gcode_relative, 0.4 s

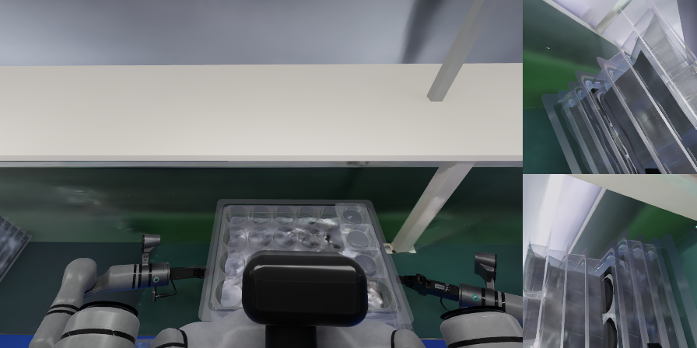R 238 -352 98, 44 77 -45, -6 -48 -88, 0. L 248 161 134, 25 -89 -39, -44 -46 77, 0. Camera -51 31 838, 69 1 -72, 1 -100 -1

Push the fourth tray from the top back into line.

T2 G91 G1 X-0.8 Y-10.1 Z0.5
